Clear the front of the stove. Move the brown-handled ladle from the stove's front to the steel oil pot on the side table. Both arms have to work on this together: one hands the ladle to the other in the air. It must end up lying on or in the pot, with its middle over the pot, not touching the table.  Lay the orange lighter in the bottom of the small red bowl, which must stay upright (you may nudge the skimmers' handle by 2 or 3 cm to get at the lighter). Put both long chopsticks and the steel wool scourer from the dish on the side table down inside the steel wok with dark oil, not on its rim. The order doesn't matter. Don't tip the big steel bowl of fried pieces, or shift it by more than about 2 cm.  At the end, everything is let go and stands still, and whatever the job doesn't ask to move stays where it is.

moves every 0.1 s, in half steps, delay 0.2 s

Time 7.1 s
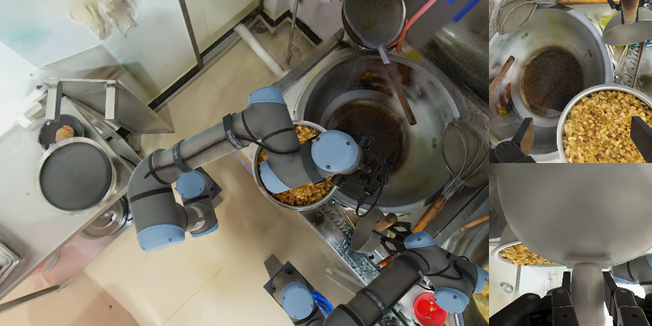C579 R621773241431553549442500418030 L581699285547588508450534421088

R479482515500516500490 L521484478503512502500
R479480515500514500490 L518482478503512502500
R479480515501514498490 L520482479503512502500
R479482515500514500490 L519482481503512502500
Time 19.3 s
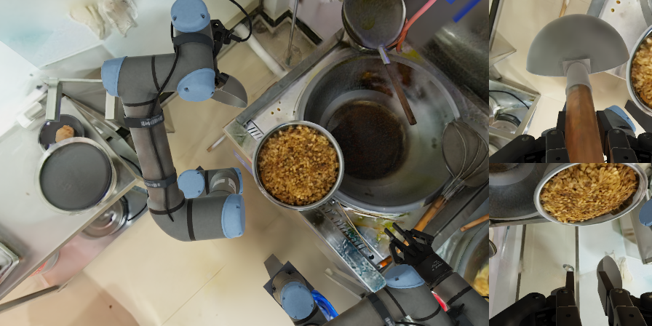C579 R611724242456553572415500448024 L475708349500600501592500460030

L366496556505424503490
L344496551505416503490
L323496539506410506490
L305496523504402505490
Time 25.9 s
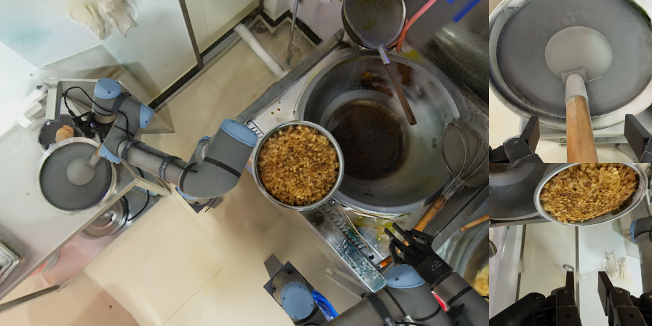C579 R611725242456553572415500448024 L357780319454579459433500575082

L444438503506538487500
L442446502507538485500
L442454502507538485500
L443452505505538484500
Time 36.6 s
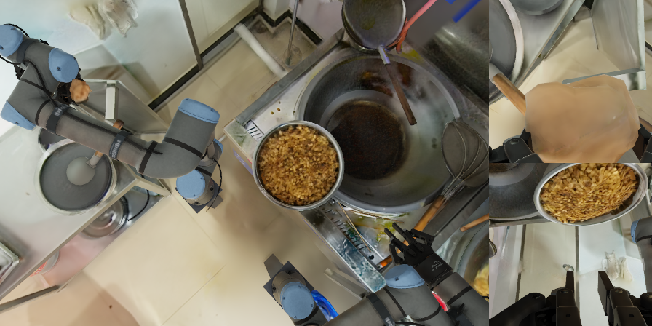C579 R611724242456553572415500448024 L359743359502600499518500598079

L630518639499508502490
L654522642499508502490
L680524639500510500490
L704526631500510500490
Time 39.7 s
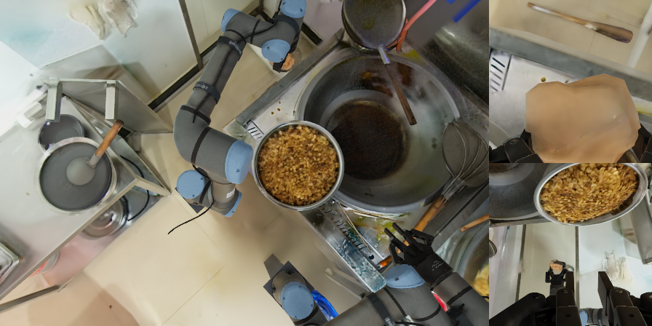C579 R611724242456553572415500448024 L545774402501600497549502587079

L735724459488526497490
L650648463492516497490
L646660442491516499490
L656688415488518500490
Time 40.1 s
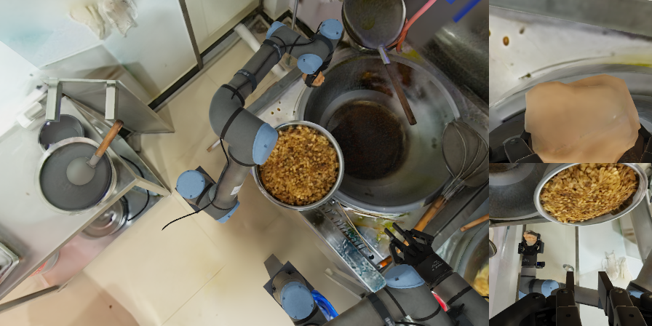C579 R611724242456553572415500448024 L584809399502599489562508578079

L637668423491516499490
L617664410491516499490
L611674392493516500490
L596654402493514500490
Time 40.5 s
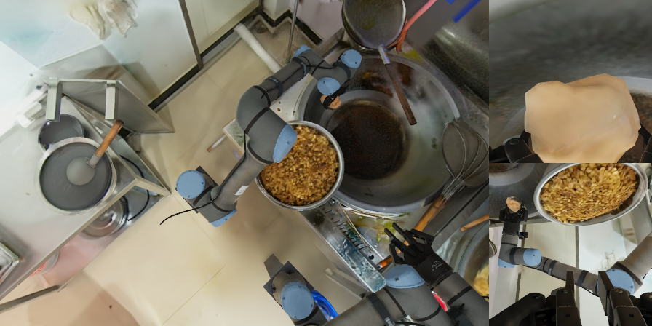C579 R611724242456553572415500448024 L608839386501598483569512571079

L572638406493512500490
L562630407493512500490
L569650388492514502490
L537590429496508502490
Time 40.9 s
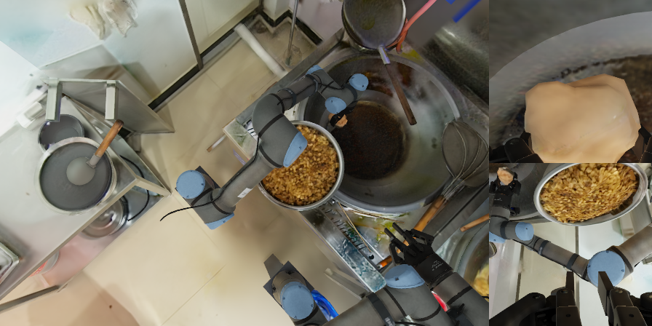C579 R611724242456553572415500448024 L625866368499598478575515564079

L514538469
L504508493
hold
hold
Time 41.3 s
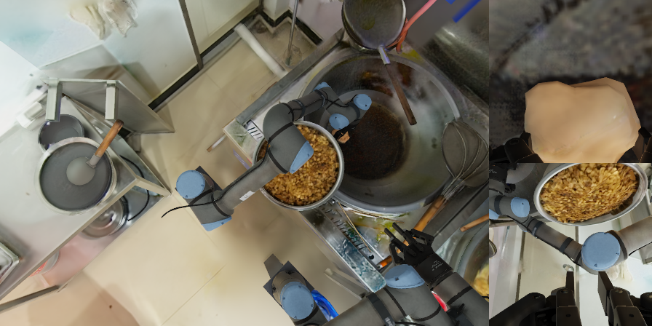C579 R611724242456553572415500448024 L631882356497597475578518560079

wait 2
L499500502500500500514
L499500502500500500509
L500500500500500500509
L500500500500500500507
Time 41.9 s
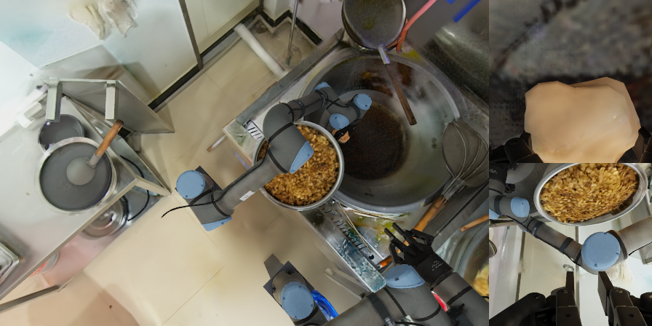C579 R611724242456553572415500448024 L632882356497597476578517560080

L500472500
L499446502
L492404505
L486384508
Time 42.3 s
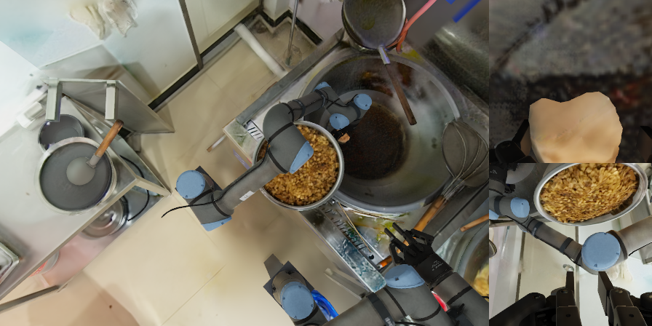C579 R611724242456553572415500448024 L631880356497597475578518560087

L466374517503496499500
L451380526506494499500
L429394536507492500500
L418406541507492500500
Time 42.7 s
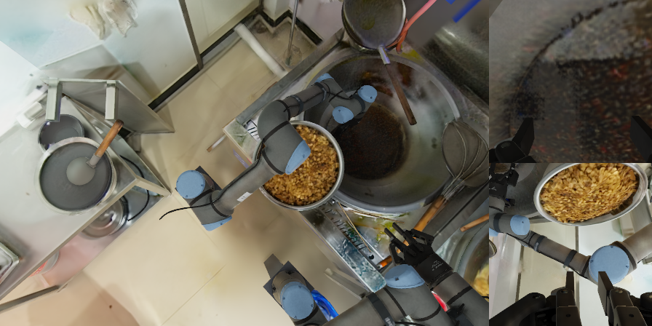C579 R611724242456553572415500448024 L628860358497597476577517561087

L410414543507492500500
L409414545508492498500
L409412545508492498500
L409414545507492500500
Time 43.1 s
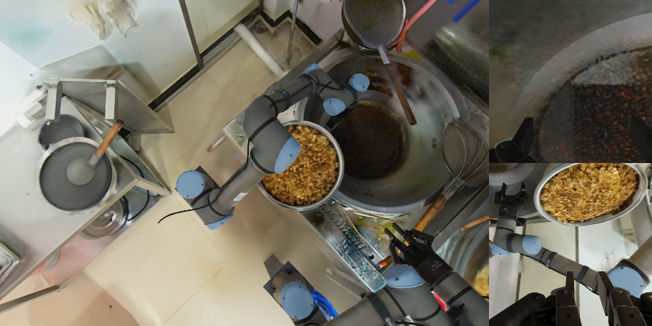C579 R611724242456553572415500448024 L613844365498598480574514566087

L411414546509492501500
L409416545509492501500
L407414544507492500500
L407414544507492500500
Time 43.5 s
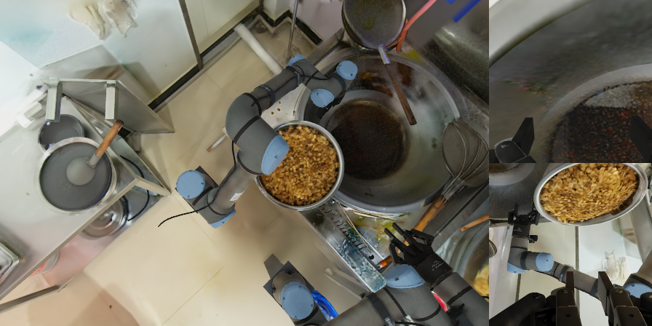C579 R611724242456553572415500448024 L596828373499599485571511570087

L407414544507492500500
L407416544509492501500
L407416544507492500500
L407416544507492500500
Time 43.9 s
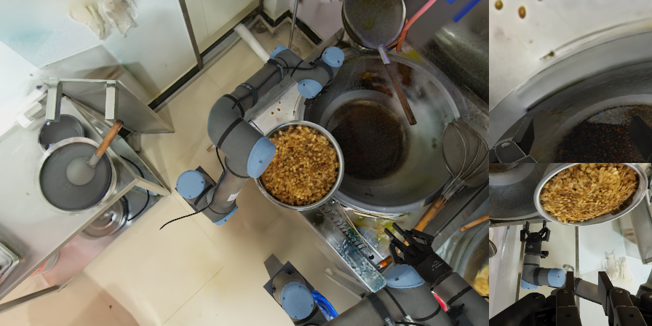C579 R611724242456553572415500448024 L579813381500599490567508574087

L407416544508490498500
L407416544509490501500
L408416542509492501500
L410416543507492500500
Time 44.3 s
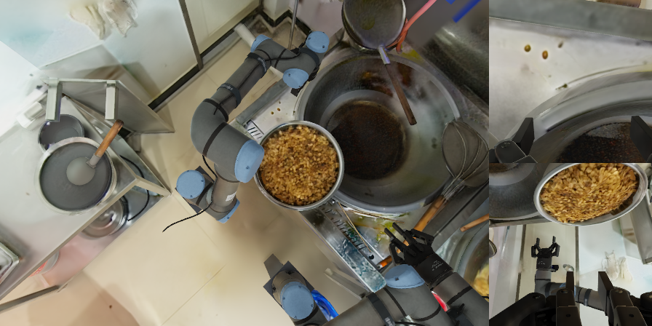C579 R611724242456553572415500448024 L563798389500600495563504578087

L423428537506494499500
L436440531506494499500
L467468515
L487484506
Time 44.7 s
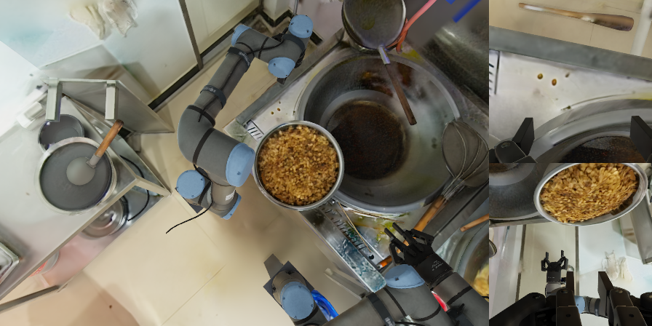C579 R611724242456553572415500448024 L547785396500600499559501581087

hold
hold
R508516498497500498500
R528566494486500492500
R554632482473500483500
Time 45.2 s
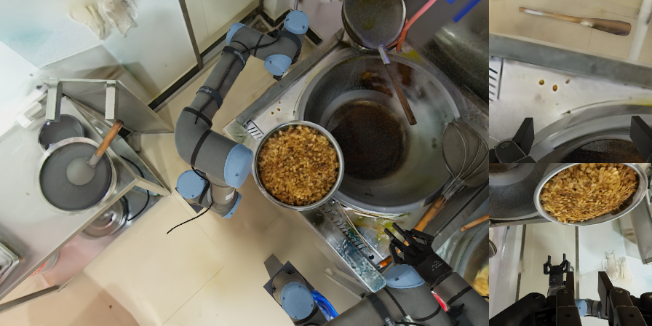C579 R611725242456553572415500448024 L544782398500600500558500581087

R578690466461502476500
R591720448453502473500
R595730430448502470500
R589718416448500470500
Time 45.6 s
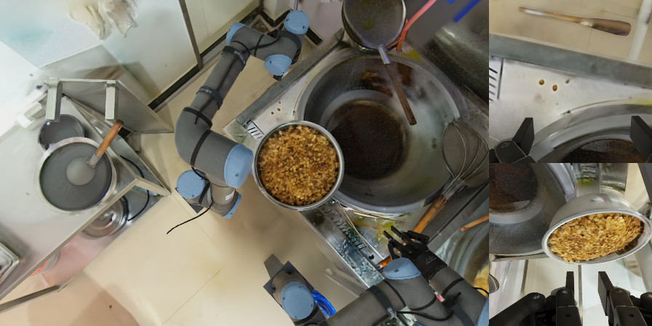C579 R621749238463570562414500449024 L544782398501600500558500581087

R576690415454500472500
R559646428463500480500
R538590450475500487500
R517538476489500495500
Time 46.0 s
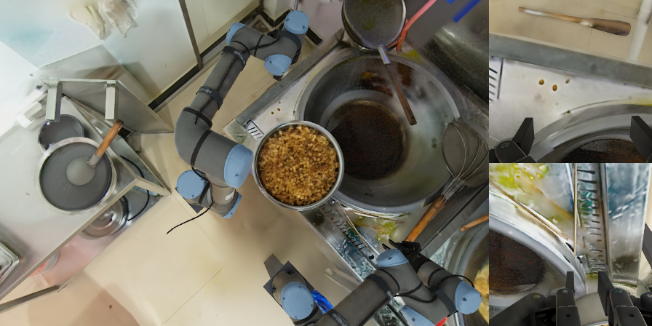C579 R637787224478591537414500449024 L544782398501600500558500581087

R504510493
hold
hold
hold
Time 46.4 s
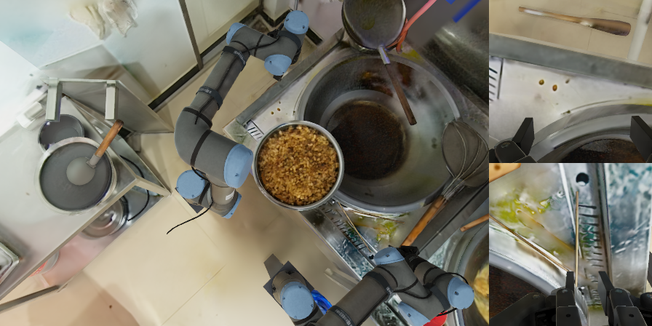C579 R640795219482594530414500449024 L544782398501600500558500581087

R501514506
R505544519
R504588535
R501626548
R490648550
R478654547
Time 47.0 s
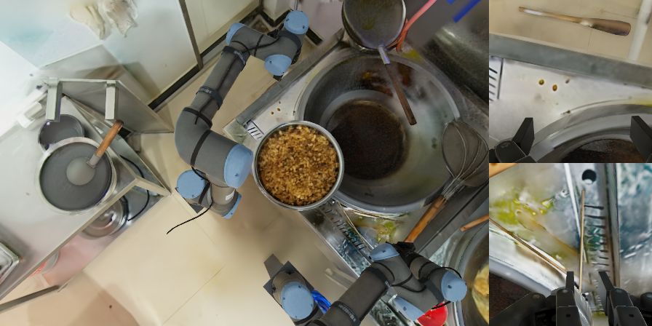C579 R641805223482594530414500449024 L544782398501600500558500581087

R465646537
R461628525
R463598515
R472562506
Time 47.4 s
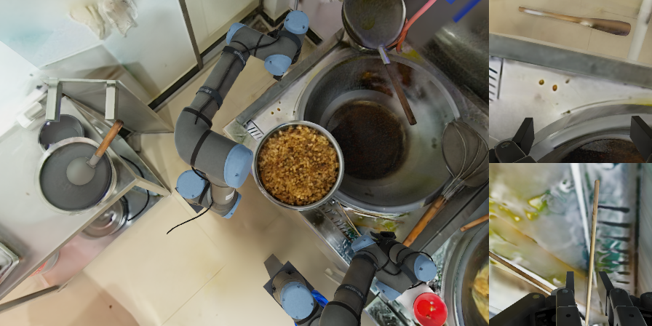C579 R637832231482594530414500449024 L544782398501600500558500581087

R487526502
R497506501
hold
hold
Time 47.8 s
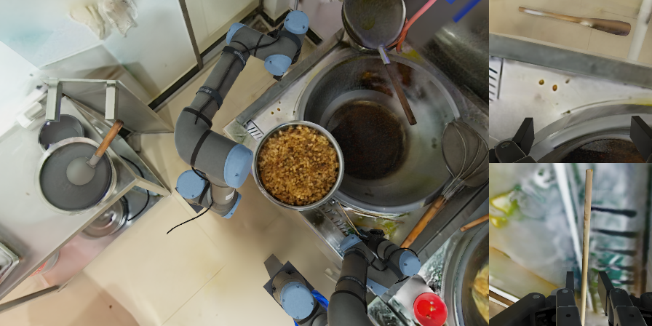C579 R633842232482594530414500449024 L544782398501600500558500581087

hold
R500506500
R502512501
R502510501501498498488
R500506500500498500488
R498500499500498500478
R500500500500500500488
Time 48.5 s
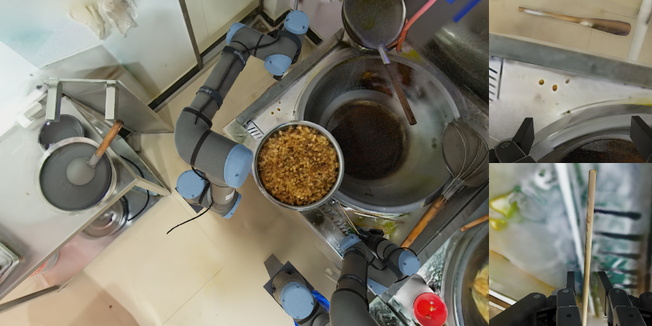C579 R633844233482594530414500449018 L544782398501600500558500581087

R502498501500500500489
hold
R501472494493500496500
R506446490487500490500
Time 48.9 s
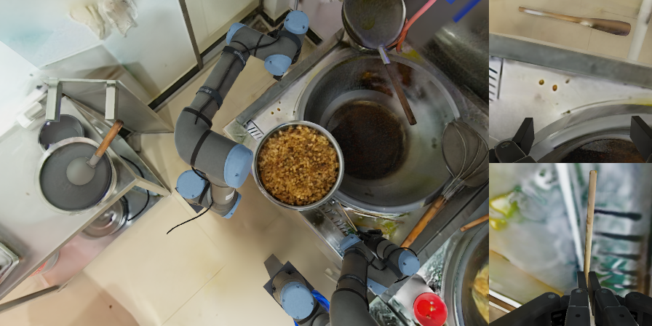C579 R633844233482594529414500448005 L544782398501600500558500581087

R532426494480492483496
R554430500476486478496
R556450509481484481496
R540472508488488485496
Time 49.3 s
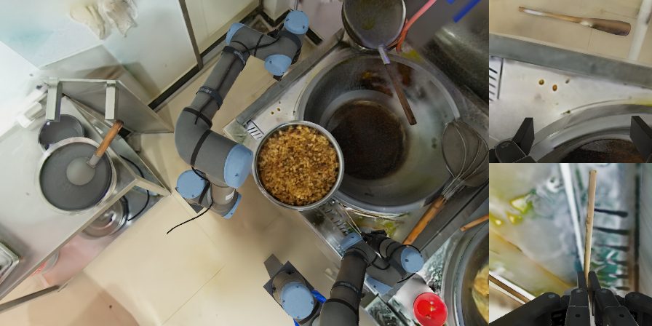C579 R636835231488597521416501446005 L544782398501600500558500581087

R531486507494490491496
R529488506494488491496
R532488506494490491496
R529488506494490491496
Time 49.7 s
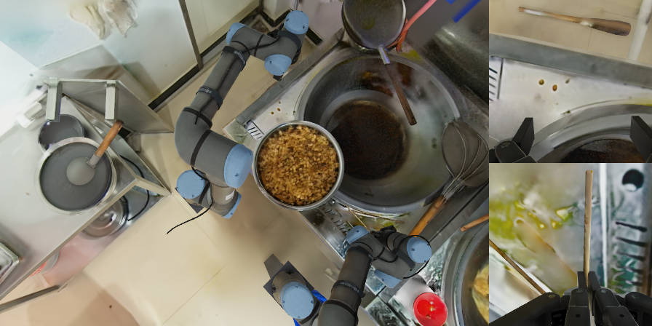C579 R644829232495599512421504439005 L544782398501600500558500581087

R531488507494490491496
R531488507494490491496
R531488507492490490496
R531486507492490490496
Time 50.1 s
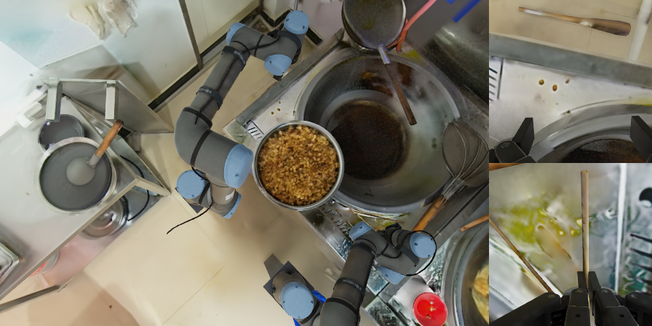C579 R649827233500600508425505434005 L544782398501600500558500581087

R531486507492490490496
R529488506494490491496
R529490506493490493496
R529488506493490493496
